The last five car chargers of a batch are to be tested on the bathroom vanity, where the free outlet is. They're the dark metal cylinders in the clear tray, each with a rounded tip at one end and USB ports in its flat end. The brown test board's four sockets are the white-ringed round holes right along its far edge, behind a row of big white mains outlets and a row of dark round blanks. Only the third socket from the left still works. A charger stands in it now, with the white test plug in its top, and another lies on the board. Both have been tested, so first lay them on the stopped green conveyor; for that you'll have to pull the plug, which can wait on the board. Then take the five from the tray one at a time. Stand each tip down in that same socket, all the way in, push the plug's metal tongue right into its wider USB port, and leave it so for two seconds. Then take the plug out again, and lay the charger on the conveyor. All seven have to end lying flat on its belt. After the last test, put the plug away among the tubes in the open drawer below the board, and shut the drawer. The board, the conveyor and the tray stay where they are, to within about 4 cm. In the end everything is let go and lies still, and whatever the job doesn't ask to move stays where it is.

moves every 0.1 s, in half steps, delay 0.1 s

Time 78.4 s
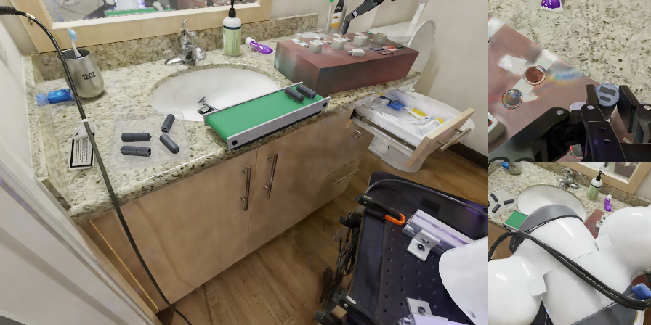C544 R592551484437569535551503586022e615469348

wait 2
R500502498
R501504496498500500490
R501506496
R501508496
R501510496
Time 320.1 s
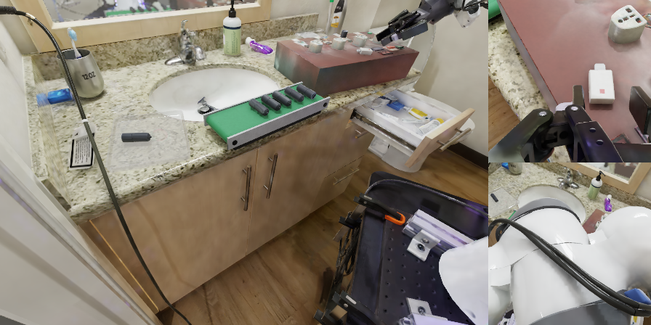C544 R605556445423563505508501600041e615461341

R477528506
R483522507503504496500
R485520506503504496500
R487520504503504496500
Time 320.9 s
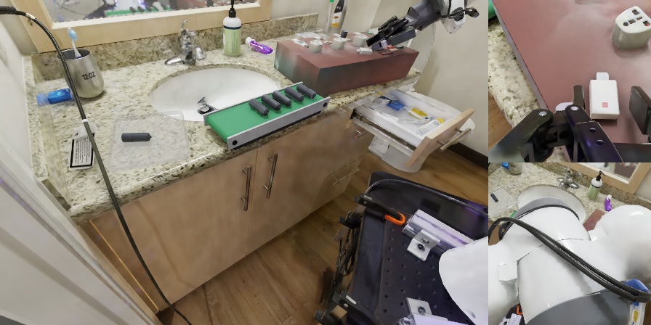C544 R600561446422563504507502600041e614463343

R494516501503504496500
R496512499503504494500
R498510500503504494500
R498510500503504496500
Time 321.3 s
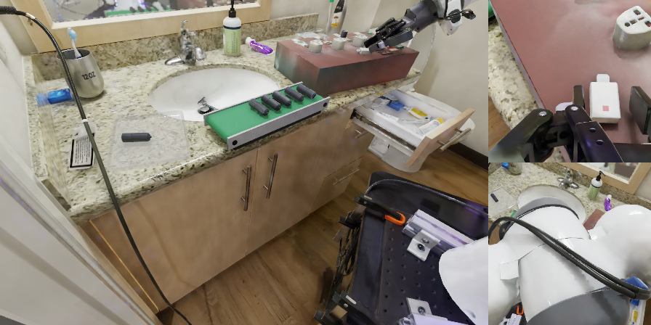C544 R599562446422563504507502600041e613463344

R498510500503504496500
R498506498
R499502496
R499496496
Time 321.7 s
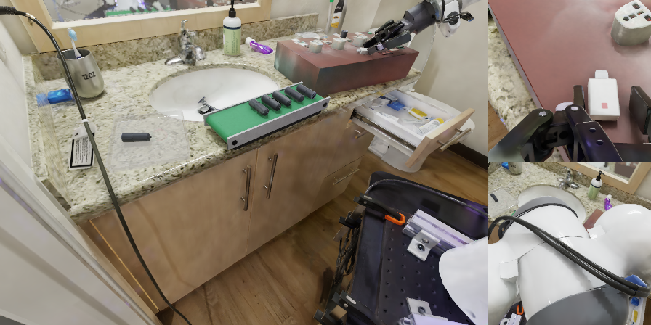C544 R599563446423564506508501600041e613463344

R499492496
R501492496
R500494498
hold
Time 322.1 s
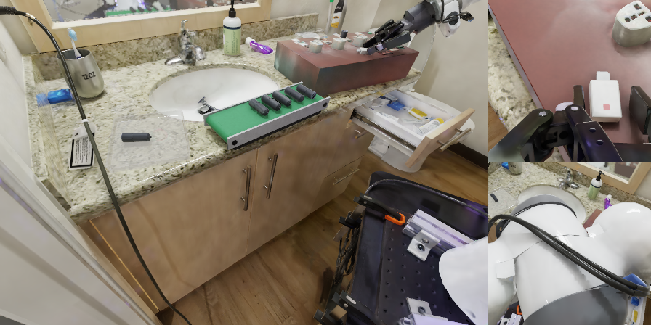C544 R598563446424564506509500600041e613463343

hold
hold
hold
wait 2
R502502502500500500460
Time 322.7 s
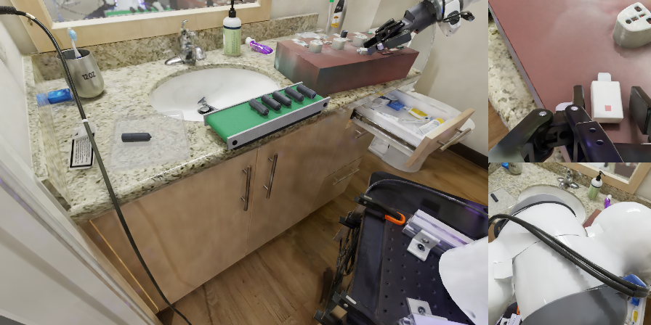C544 R598563446424564507509500600041e612462343

R502502502500500500460
R502502500500500500461
R502502500500500500470
R500502500500500500477
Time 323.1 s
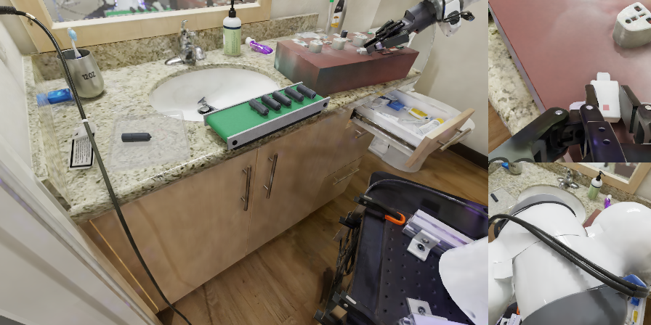C544 R598563446424564507509500600023e612462342

R500502500500500500477
R500502500500500500477
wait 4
R500482502
R500464502502498498490
R500454502511488494490
R500446502520478489490
R502448502527470482490
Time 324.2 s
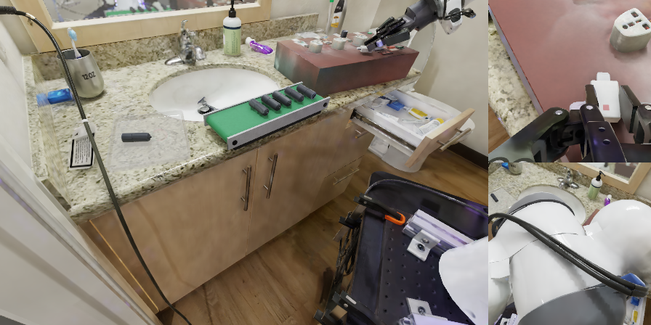C544 R598560446424564507507497600023e612461342

R502452502530464478490
R503460507532462477490
R504464511532462477490
R504468515534462475490
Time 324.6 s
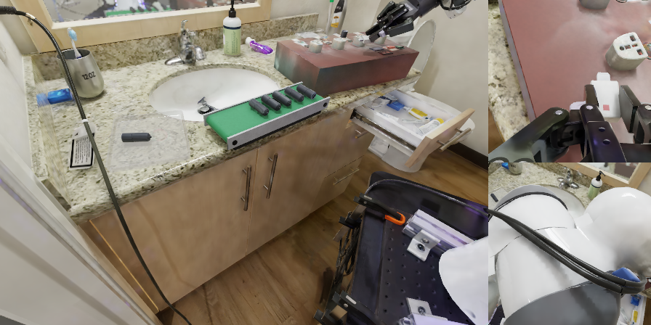C544 R598554448428570506490481598023e611459339

R505472517534460475490
R505474521534460475490
R504474523534460475490
R504476525534460477490
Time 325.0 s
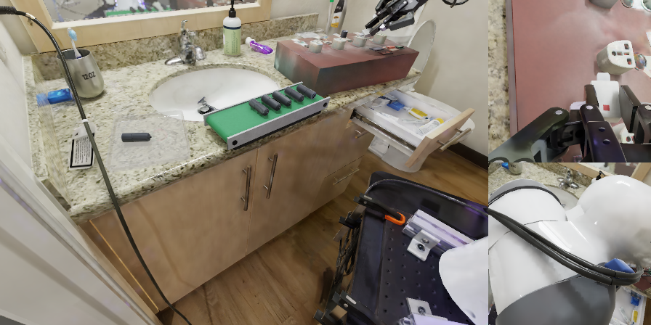C544 R597551451435576507469465589023e609458338

R502478527534460477490
R501480529534460477490
R501482531534460475490
R501482531534460475490
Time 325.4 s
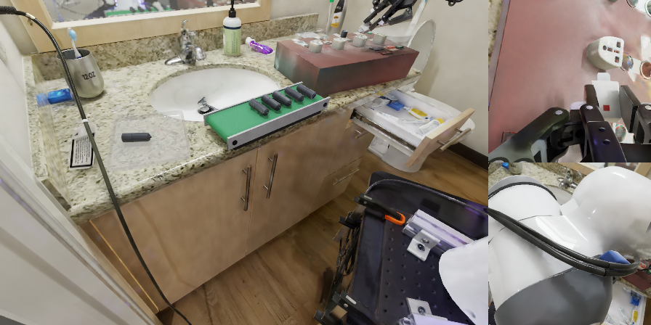C544 R597549455441580509449455573023e607457338

R501484531534460475490
R501484531534460477490
R501484531534460477490
R501486533534460477490
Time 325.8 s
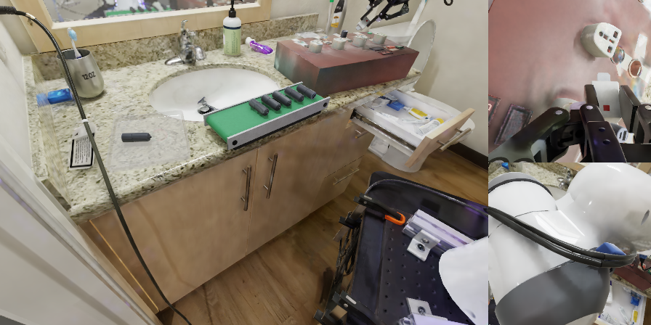C544 R596548460448584514432449553023e606457338

R501486533536460475490
R501488533536460475490
R501490533536460475490
R499492528534460477490
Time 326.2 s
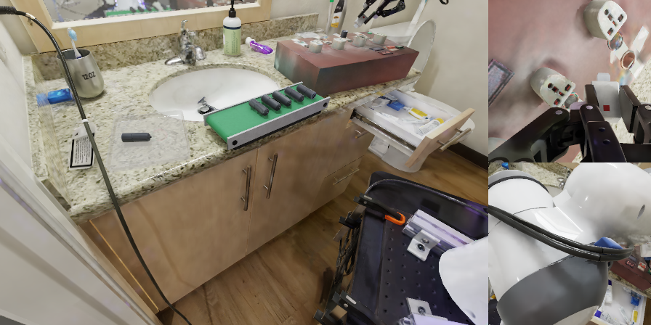C544 R596547465454586521419449529023e605457338

R501496529534462477490
R502498527534462477490
R499500528534460475490
R499502528534460475490
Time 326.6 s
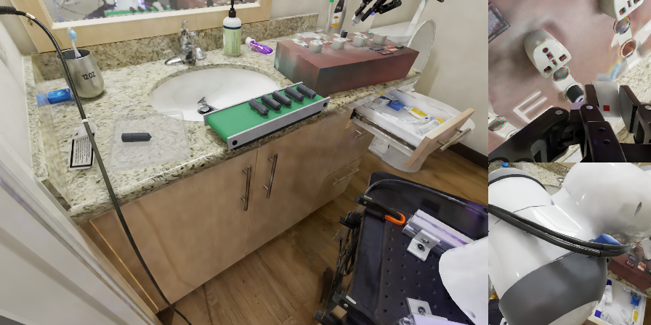C544 R595547470458586529411455504023e604457338

R499504528534460475490
R499506530534460477490
R499506532536460477490
R499508534536460479490
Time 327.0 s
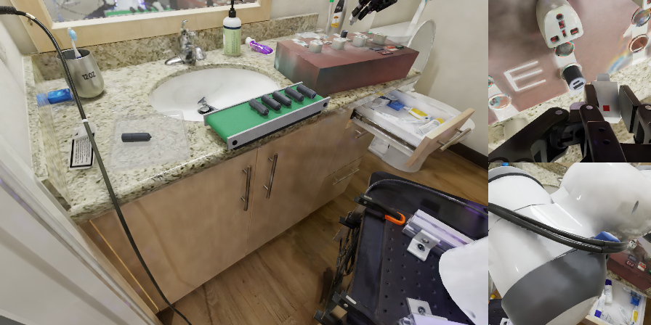C544 R594547474462585536408468479023e603458338

R499508534535462481490
R502506527526472488490
R502506523524474490490
R502504523524476490490
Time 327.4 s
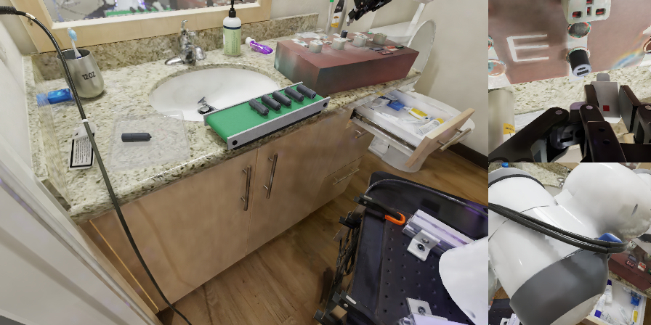C544 R594549478463583543411481459023e603459339

R500504522524476490490
R500506522524476490490
R499508520524474490490
R501508518520478491490
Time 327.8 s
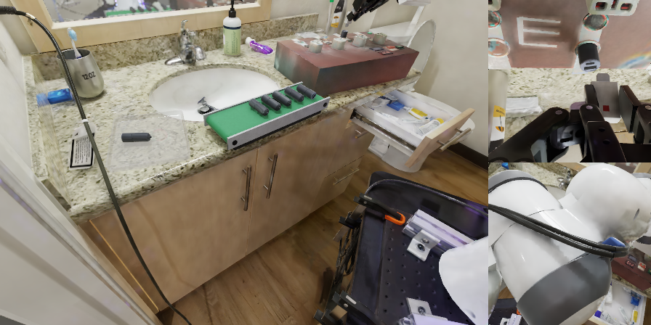C544 R593550481463580547416492447023e604459340

R502504514515484492490
R502500514511490496490
R500496512509492497490
R500492510506496501490
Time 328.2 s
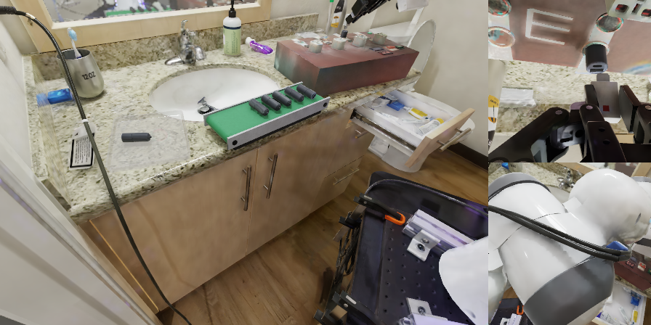C544 R593552482462578549419499441023e605460341

R501492508506496501490
R503492509
R503492509
R503494507
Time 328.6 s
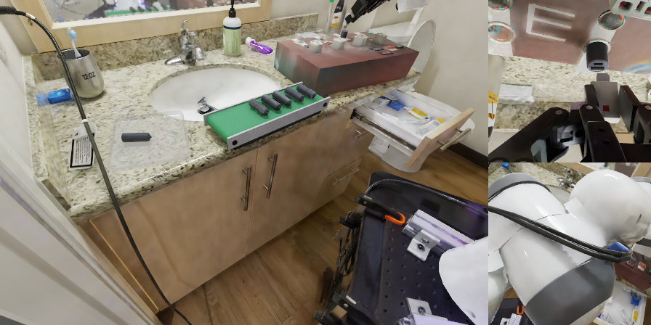C544 R593552482462578550420500440023e605460341

R501496506
R499496506
R497496504
R497496504
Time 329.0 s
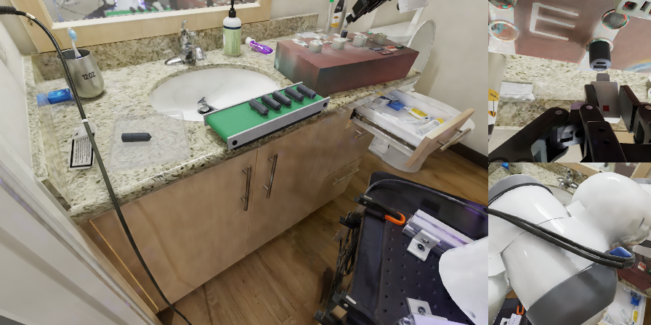C544 R594552482461577551421500439023e606460341

R499498504
hold
hold
hold
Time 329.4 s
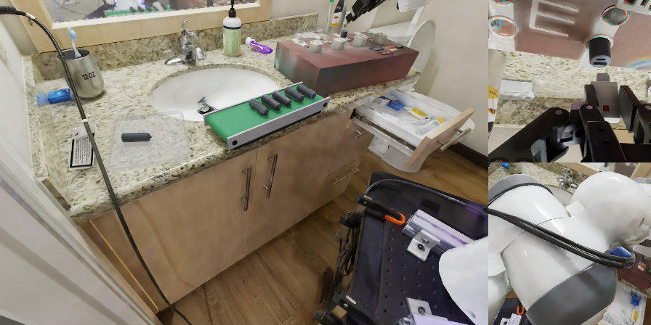C544 R594551483461577551421500439023e606460341

hold
R502504500
R502508500
R502510500
R502512500
R502512500
R502510500
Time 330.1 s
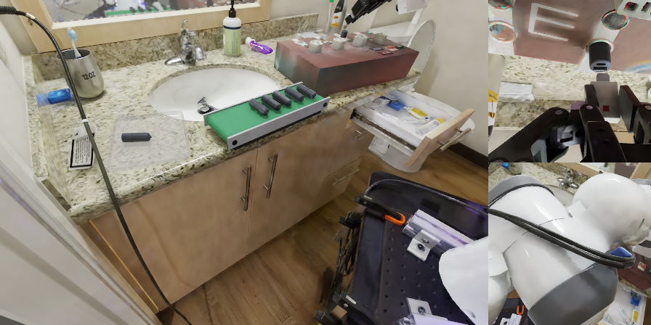C544 R594553483461577551421500439023e606461342

R500508500
R500508502
R500506502
R497504504
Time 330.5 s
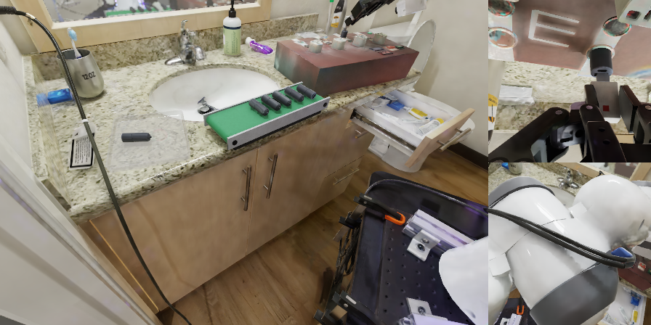C544 R594554483461577550421500439023e606461342

R496500501
R496500499
R498498498
R503498496
R502500498
R504500501
R502500500
R500500500
R498504500
R496508499
R496512499
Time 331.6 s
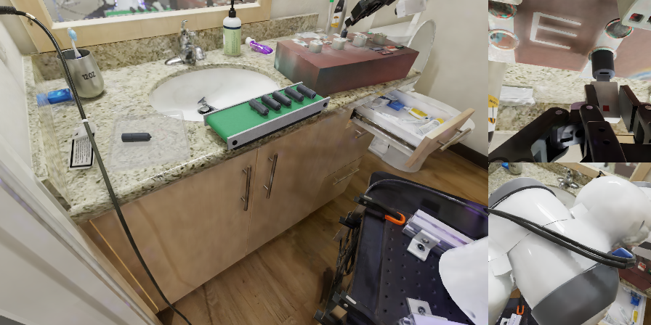C544 R594555483461577551421500439023e606462343

R498516500
R498512500
R500508500
hold
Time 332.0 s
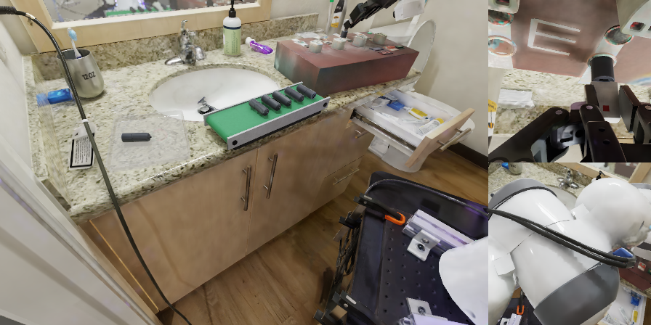C544 R594557483461577551421500439023e606462343

hold
hold
R500502500500500500514
R500502500500500500512
R500502498500500500512
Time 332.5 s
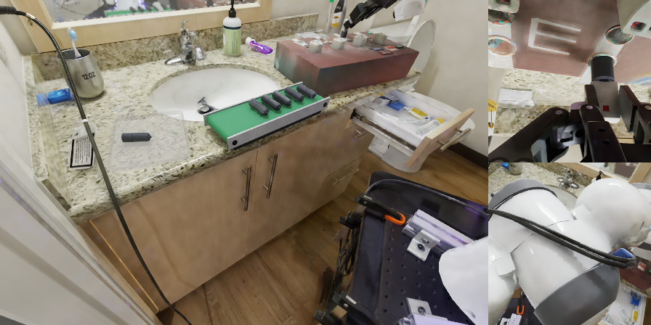C544 R594557483461577551421500439029e606462343

R500502500500500500506
hold
hold
hold
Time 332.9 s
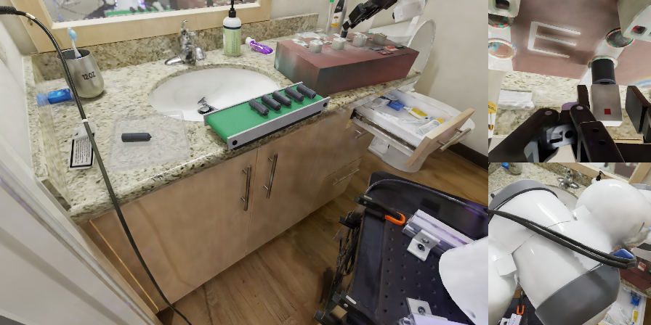C544 R594557483461577551421500439035e606463344

hold
hold
hold
hold
R498498500
R498496502
R498496502
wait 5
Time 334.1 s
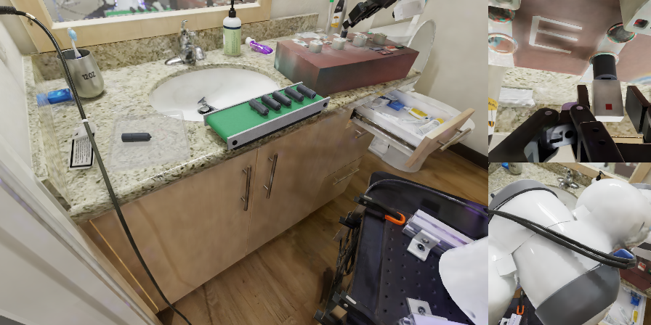C544 R594556484461577551421500439035e606463344

hold
hold
hold
hold
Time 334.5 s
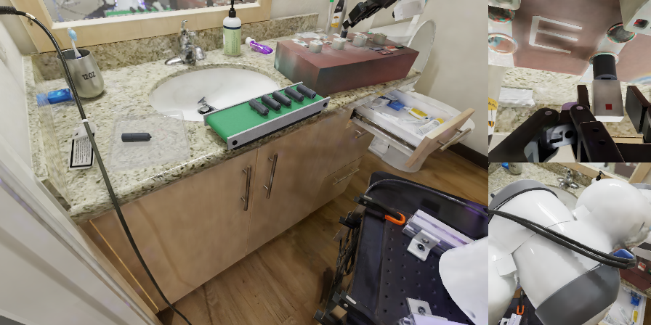C544 R594556484461577551421500439035e606463344

hold
hold
hold
hold
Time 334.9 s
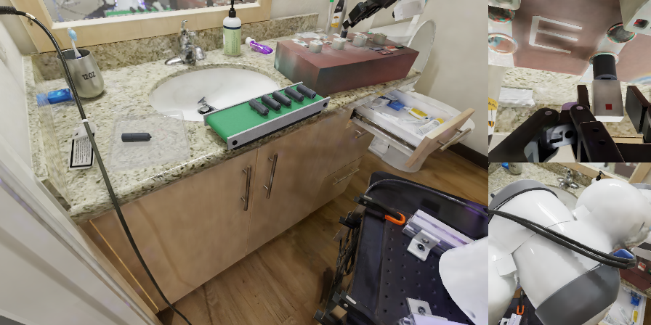C544 R594556484461577551421500439035e606463344

hold
hold
hold
hold
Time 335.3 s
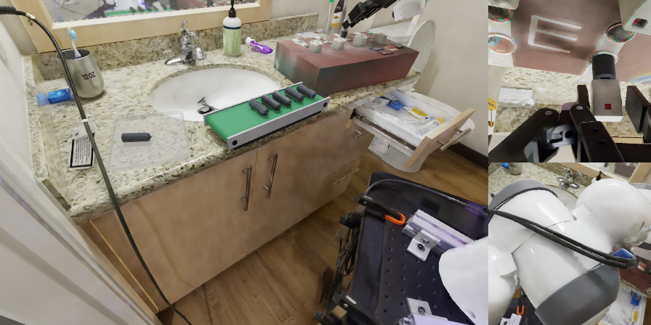C544 R593556484461577551421500439035e606463344

hold
hold
R502500498498500500465
R502500498498500500465
R502500500498500500467
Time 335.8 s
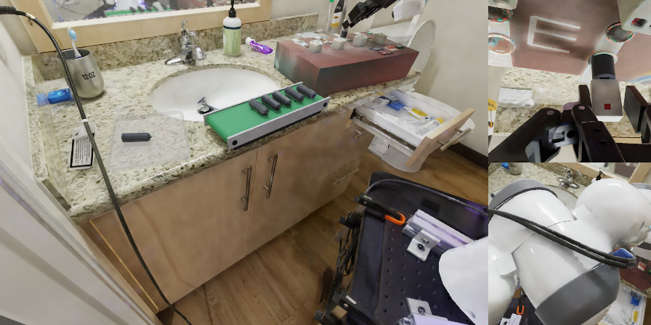C544 R593557483461577551421500439028e606463344

R502500500500500500476
R502500500500500500477
R500500500500500500477
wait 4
R500492500
R500482500
R500472500
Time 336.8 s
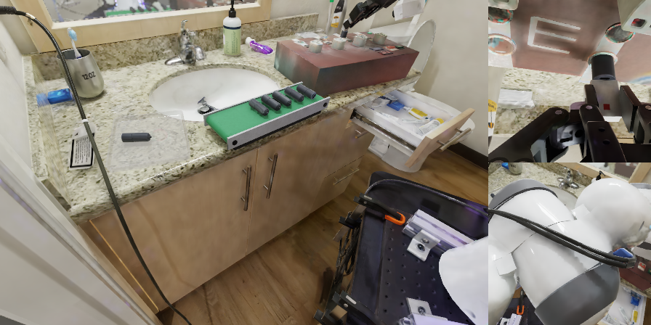C544 R593556484461577551421500439023e606463343

R500462498
R499456494493506503490
R500452490487514506490
R497454483478524511490
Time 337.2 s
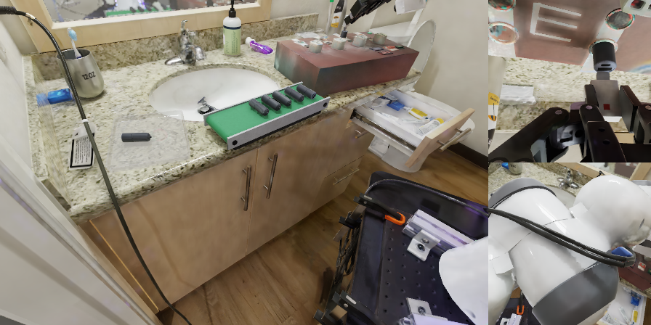C544 R594552484461578549419497441023e606462342

R496458477471530516490
R495466471469534517490
R496472465467536519490
R494480461465536519490
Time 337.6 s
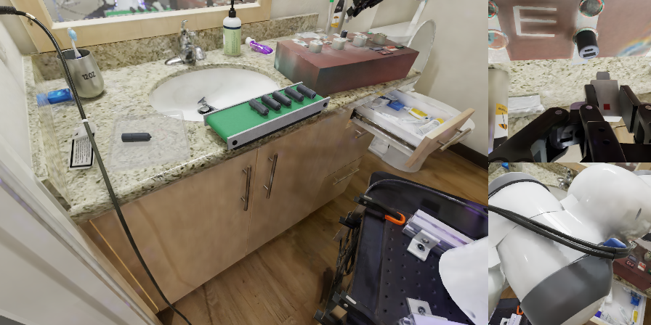C544 R593547482462581544412484455023e604460341

R493484458465538519490
R493486458465538519490
R491488456465538519490
R491490456465538519490
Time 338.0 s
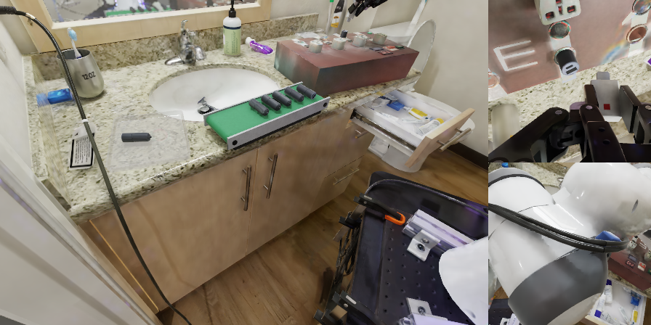C544 R592545476462585536408468477023e603458339

R491492456465538519490
R491494456465536519490
R491496456465536519490
R491496456465538519490
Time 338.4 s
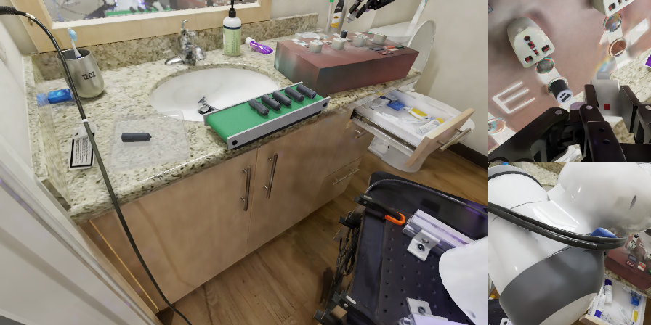C544 R590545470459587526410456505023e603457338

R491498456465538519490
R489498456467538519490
R487498455466538521490
R487498455466538521490
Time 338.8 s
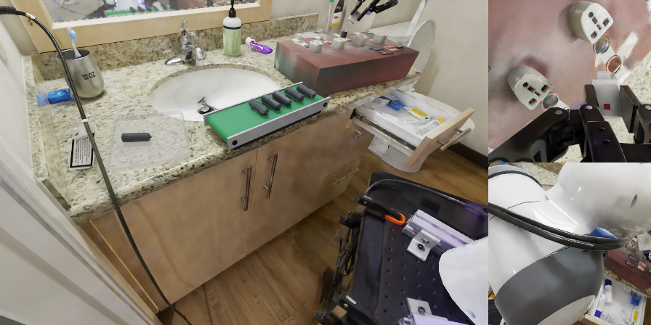C544 R590546465456588519417452527023e603457337

R485498455466538523490
R483500455466538523490
R481500454466540525490
R481502454466540525490
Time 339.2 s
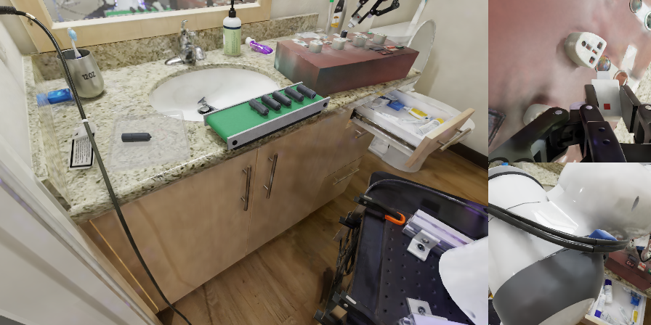C544 R589547460451587512428453551023e603457337

R481502452466540525490
R481502452466540525490
R483502453466540525490
R483502453466540525490
